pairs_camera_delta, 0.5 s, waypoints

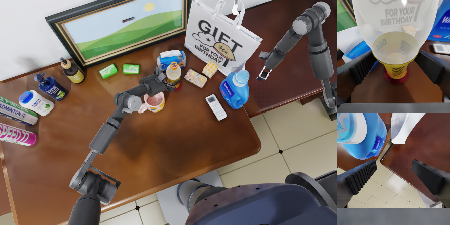R 412 -178 1067, 1 27 96, 50 -84 23, 74. L 27 -180 1170, 65 -39 66, 64 75 -18, 72. Camera 1183, 1 -25 -97

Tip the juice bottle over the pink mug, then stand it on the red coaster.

R: position x=+0 y=+0 z=+0 rotation rx=+0.0 ry=-0.1 rz=+0.0 | L: position x=-39 y=+18 z=-44 rotation rx=+0.0 ry=-0.1 rz=+0.0 grip=+3
